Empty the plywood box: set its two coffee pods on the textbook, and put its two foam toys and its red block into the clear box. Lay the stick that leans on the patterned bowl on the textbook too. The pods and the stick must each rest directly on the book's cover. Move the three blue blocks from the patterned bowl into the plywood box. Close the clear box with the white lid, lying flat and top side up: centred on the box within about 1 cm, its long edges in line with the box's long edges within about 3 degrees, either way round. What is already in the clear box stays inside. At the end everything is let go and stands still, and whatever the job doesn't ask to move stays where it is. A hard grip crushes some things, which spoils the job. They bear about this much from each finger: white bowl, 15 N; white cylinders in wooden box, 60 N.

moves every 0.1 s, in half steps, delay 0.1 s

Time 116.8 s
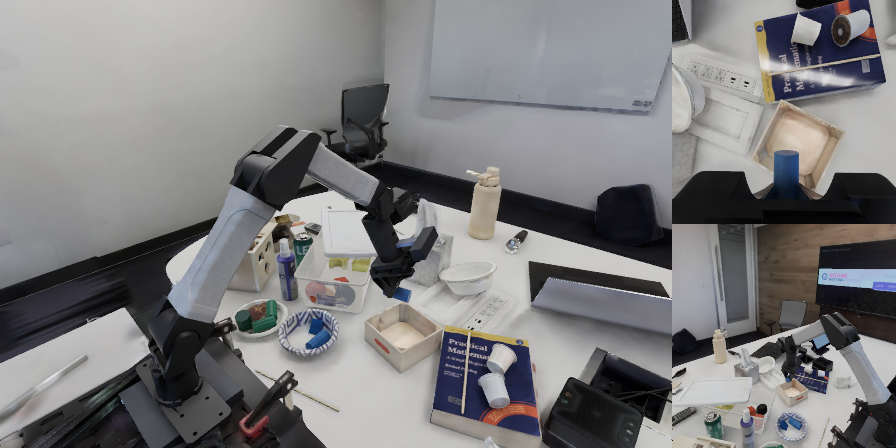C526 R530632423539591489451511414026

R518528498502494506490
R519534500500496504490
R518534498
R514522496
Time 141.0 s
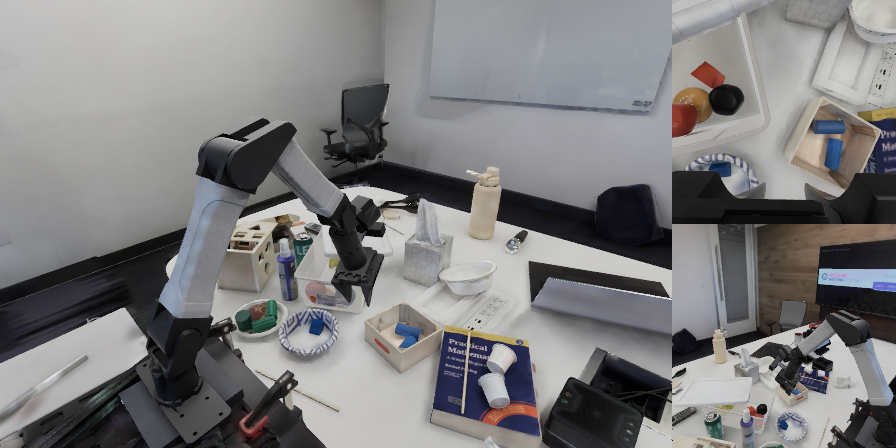C526 R509637421526593526587488453047

R437472538521494503500
R438480537522494505500
R437486538525494503500
R421494536524492504500
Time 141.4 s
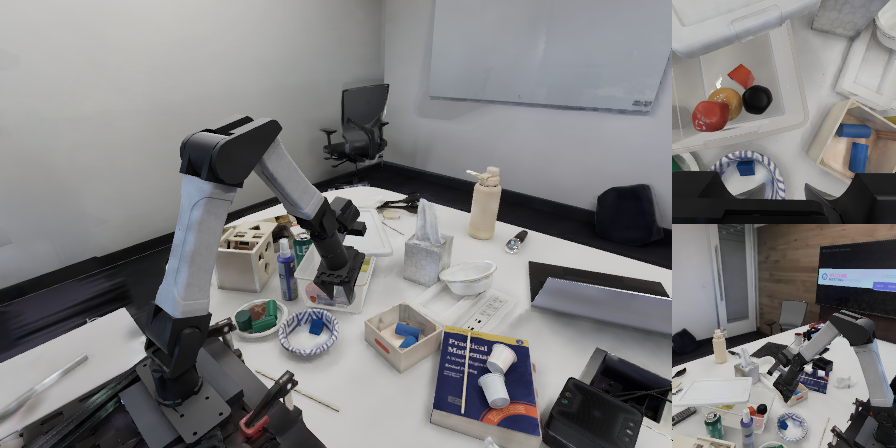C526 R499638425525591535590493456047

R432490531518492505500
R445502528516494506500
R460506526517498504500
R461514520515498505500
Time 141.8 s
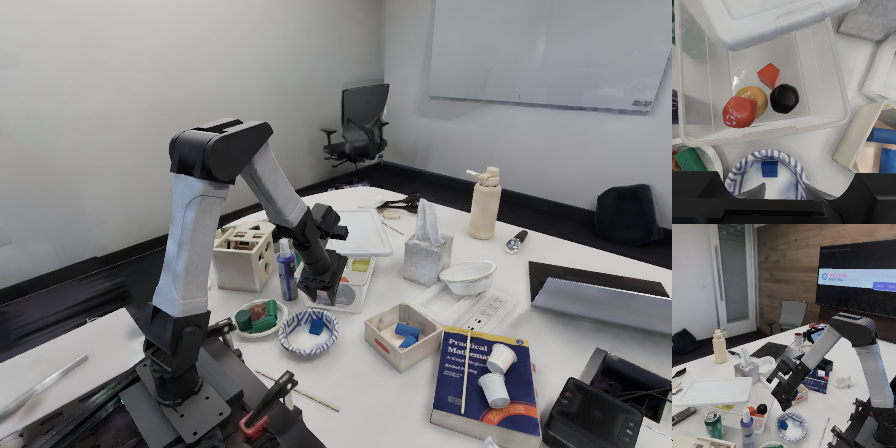C526 R489641429522588542592496460047

R459520514509498506500
R466518510505498508500
R474522505503498508500
R481524500500500507500
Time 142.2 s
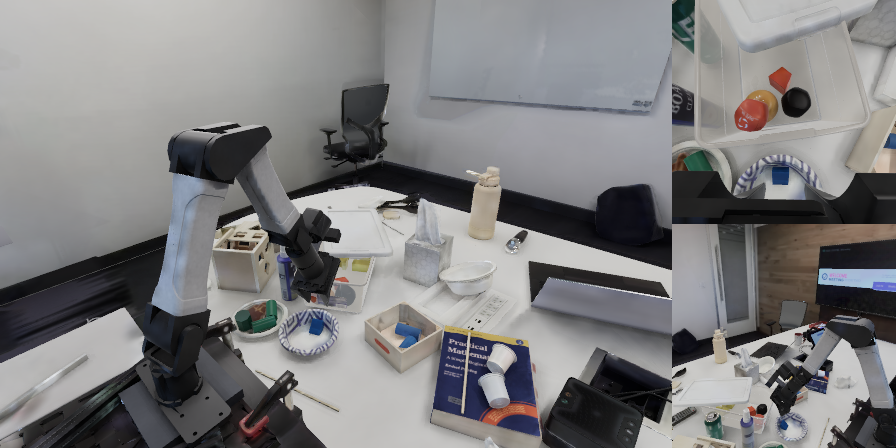C526 R485644431521586547592498461047

R484524501500500507500
R485522502499500506500
R488520503
R488518503
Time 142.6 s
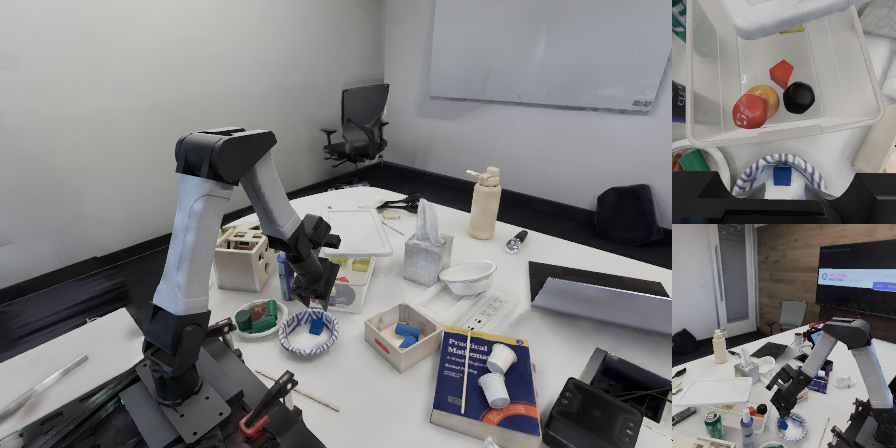C526 R485648430520586546592499461047

R489518502
R489512502
R488508500
R489502502
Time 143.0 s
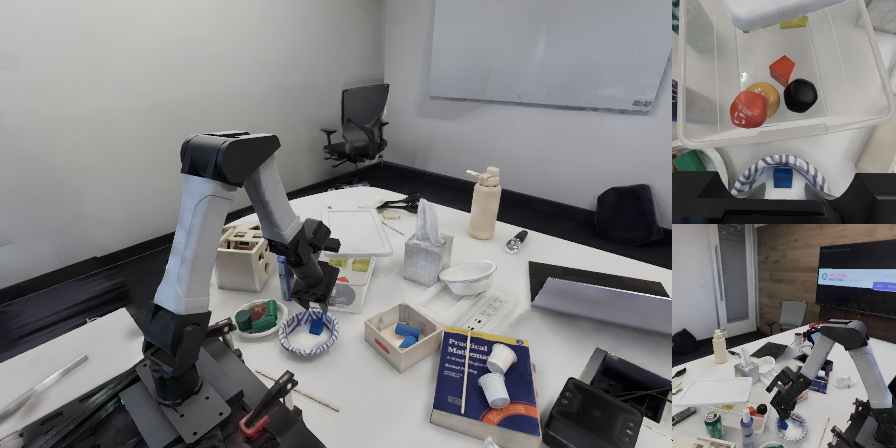C526 R485650431520587546592499461047

R490502504
R490502504
R490502504
R490502504
R492502503
R496500500
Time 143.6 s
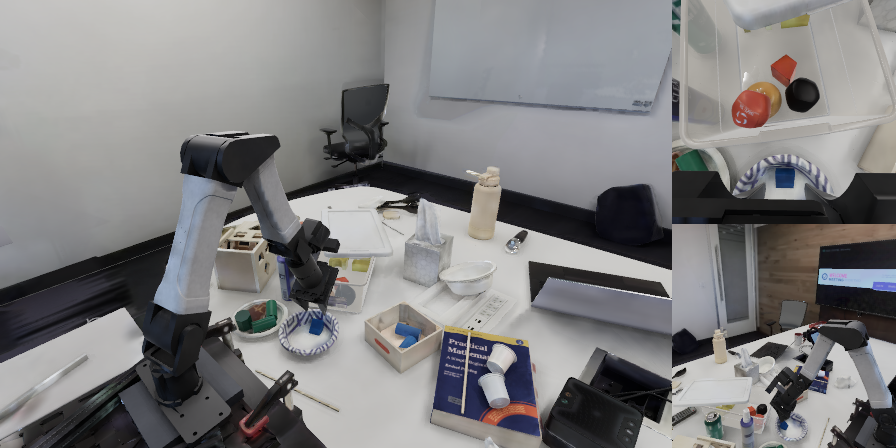C526 R484650431520587546592500461047

hold
hold
hold
hold
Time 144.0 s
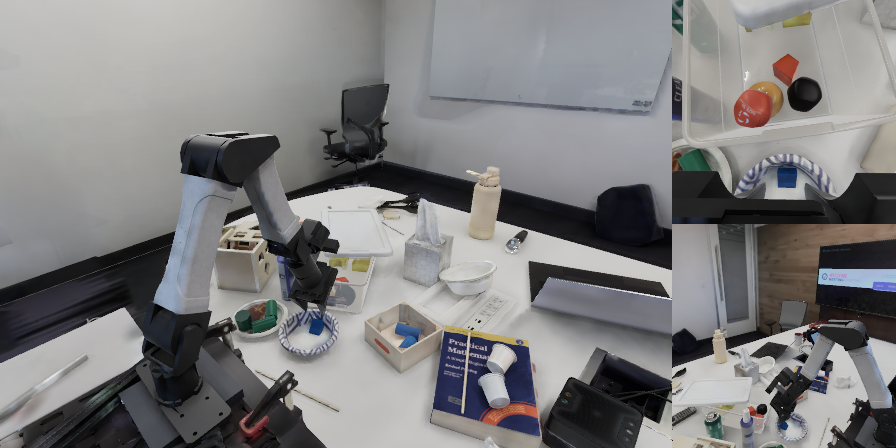C526 R483650431519587546592501461047

R498520494497500502500
R495536489493500504500
R494536487493500504500
R500532493
R507522503
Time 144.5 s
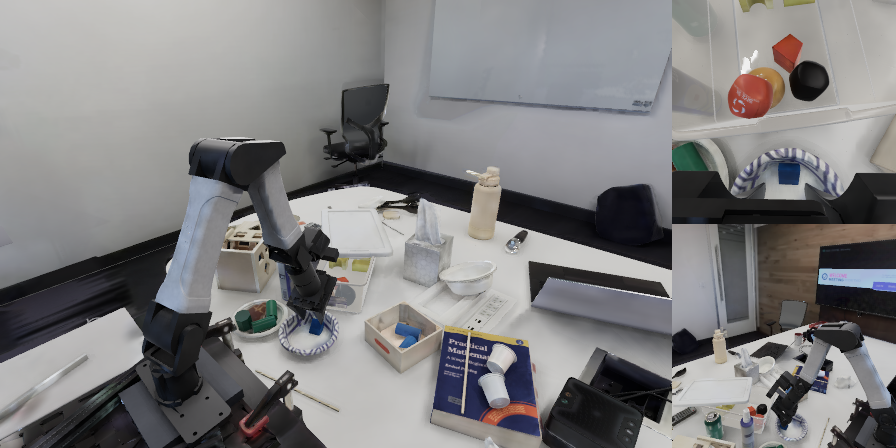C526 R482656429517589543592502461047

R504524500
R502522496
R505518497
R506516498499502498500
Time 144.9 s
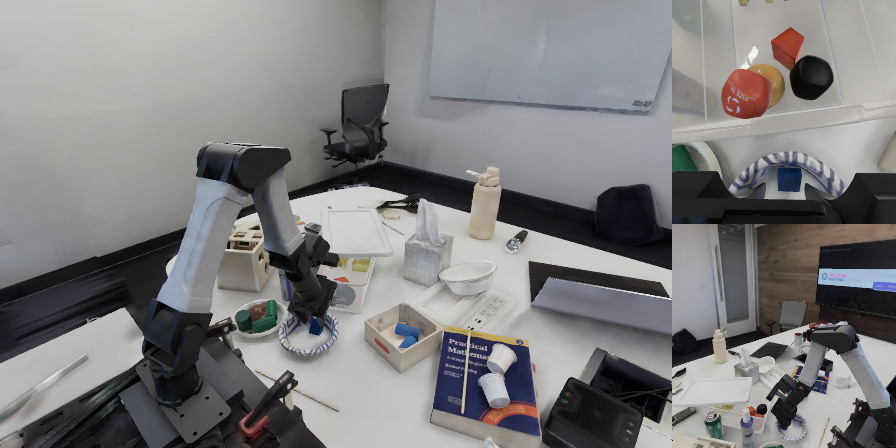C526 R482659429517588544592502461047

R507516500
R508514502
R512508507502502496500
R518504513506502494500
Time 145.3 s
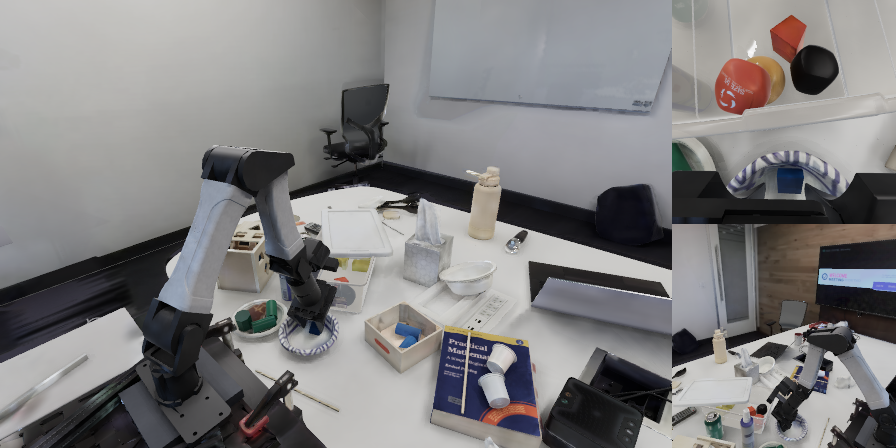C526 R481662428516589543592502461047

R516500511506502494500
R512502504
R509502499
R508502497
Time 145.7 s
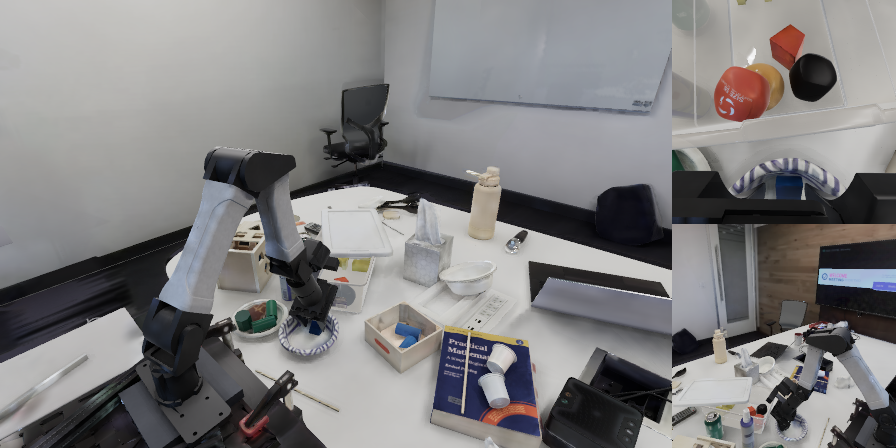C526 R482663430518587546592501461047

R508500497
R508500497
R506500498
R504500500
R504500500
hold
R503500501499500498493
R503500501499500498493
R503500501499500498487
R502498503500500500487
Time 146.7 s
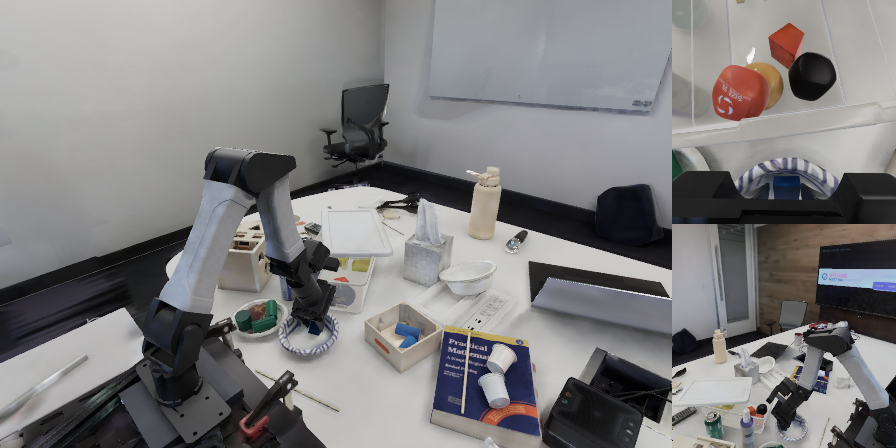C526 R483663430518587545592501461035

R502498503500500500487
R502498503500500500487
R502498503500500500493
R502498503500500500487
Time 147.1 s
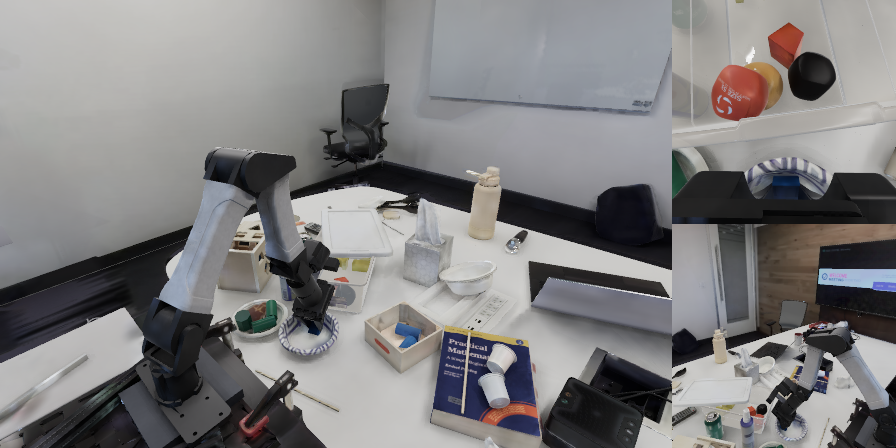C526 R483663430519587545592501461026

R502498503500500500493
R502498503500500500493
R502498503500500500493
R502498503
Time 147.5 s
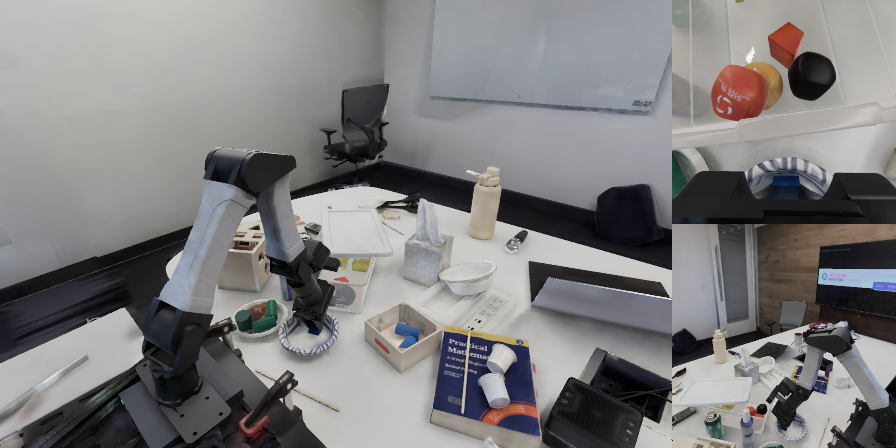C526 R483663430518587545592501461025

hold
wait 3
R505468508502500496490
R512438516506500494490
R514414510504502495490
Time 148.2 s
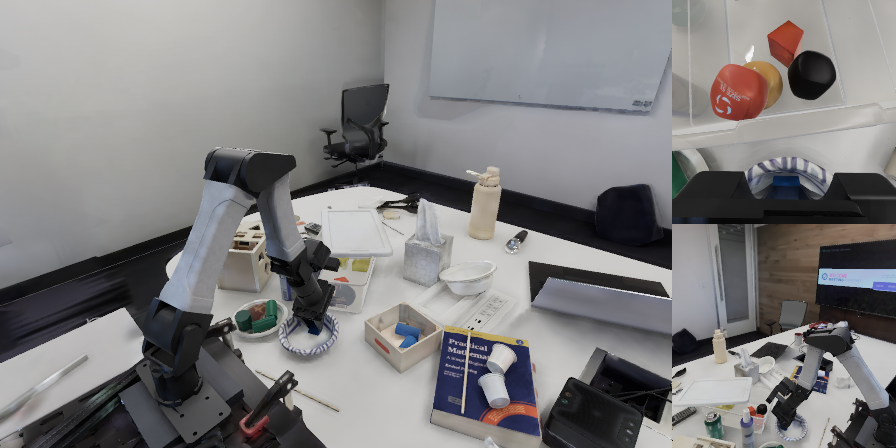C526 R482663429518588543592501461025

R516396511505504492490
R530382509507506496490
R545372507508508497490
R576380504510510501490
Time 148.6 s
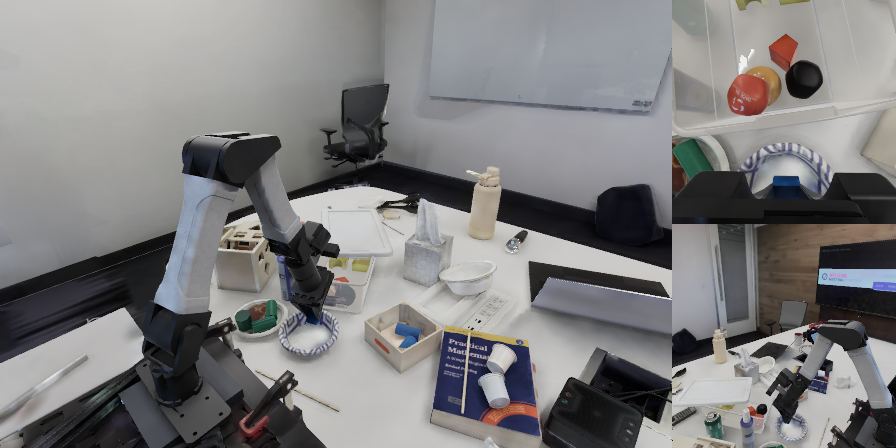C526 R482650427517591538591500459025

R598392501513510501490
R603424498511506502490
R592450491508502505490
R573466496508498505490
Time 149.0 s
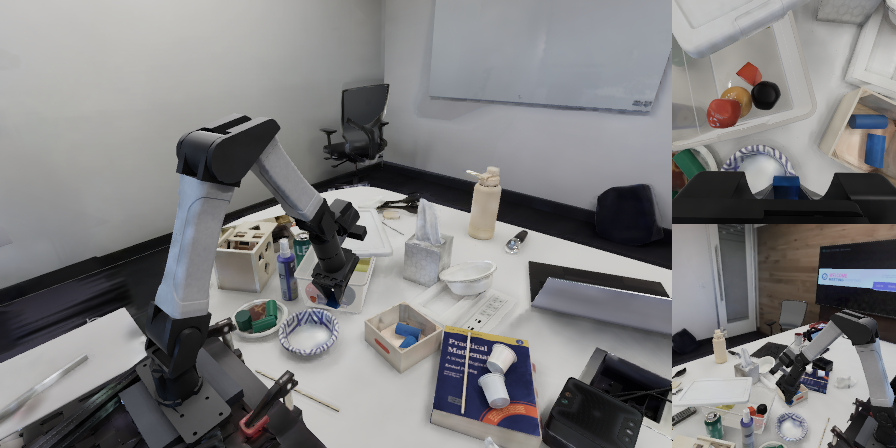C526 R496638424518591536587502451025

R569484494504498507490
R568500487502498511490
R568504487502498511490
R576502489505500508490
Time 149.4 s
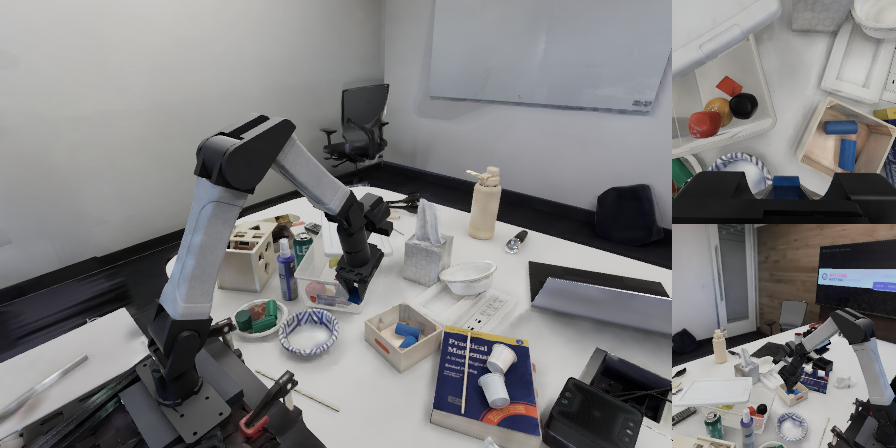C526 R509633422516592536586505449025

R578500493506500506490
R577502494506500506490
R550502496505498504490
R535514499505498504490
